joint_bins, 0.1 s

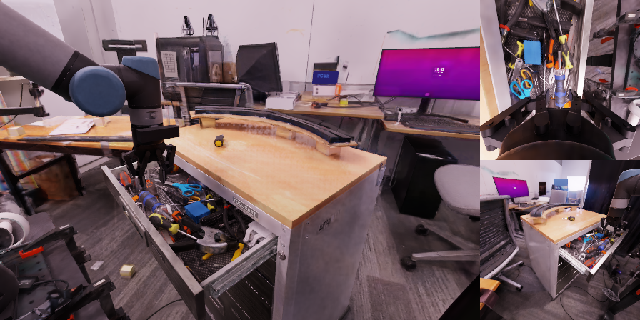R joints -187 -93 133 -126 -91 81, 374 88 -15, -7 0 -100, -100 -3 7, 44. Camera 201 -495 295, 58 71 -41, 77 -64 -1

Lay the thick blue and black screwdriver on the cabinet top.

128 130 129 125 128 128 131
